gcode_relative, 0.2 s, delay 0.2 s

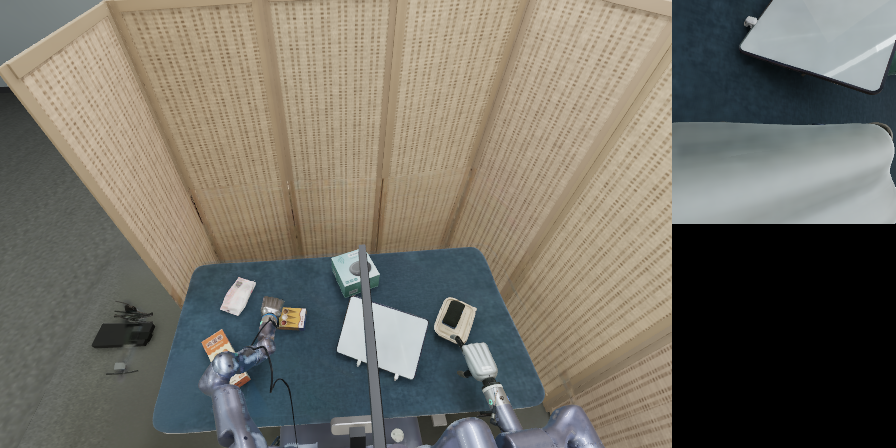R 321 -358 158, 34 55 -76, 87 12 48, 100, tips -31 73 135, -39 161 137, -45 75 100, -54 73 77, -71 74 70. L 544 289 31, 0 -7 -100, 100 -5 0, 80, tips -1 83 131, 11 151 149, 22 79 88, 35 79 70, 53 83 64. Camera -86 28 1276, 68 1 -74, -2 -100 -3

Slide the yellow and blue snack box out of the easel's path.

T2 G91 G1 X3.6 Y0.6 Z-3.0 A0.0 B0.0 C0.0 S71.9
